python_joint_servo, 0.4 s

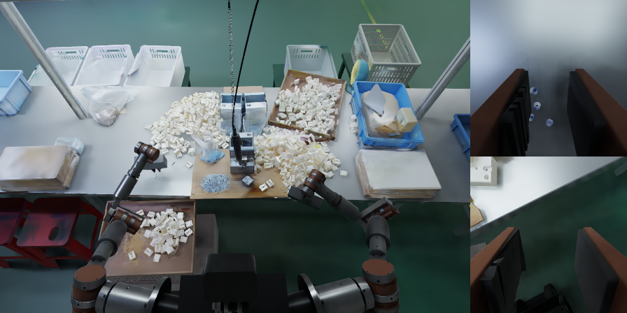R joints -46 57 55 -115 37 122 82, 453 -330 80, 31 -17 -94, -48 -88 0, 31. L joints -136 -74 114 -66 -24 93 -30, 678 419 35, 21 1 -98, 7 -100 1, 20. Camera -118 -21 1311, 56 1 -83, -1 -100 -2
right.servo_j([-0.805, 0.990, 0.962, -2.000, 0.653, 2.131, 1.425])
right.gripper.move(0.031)
left.servo_j([-2.368, -1.297, 1.982, -1.149, -0.420, 1.632, -0.522])
left.gripper.move(0.020)

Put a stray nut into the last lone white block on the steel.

right.gripper.move(0.030)
left.servo_j([-2.364, -1.293, 1.981, -1.080, -0.425, 1.579, -0.501])
left.gripper.move(0.019)
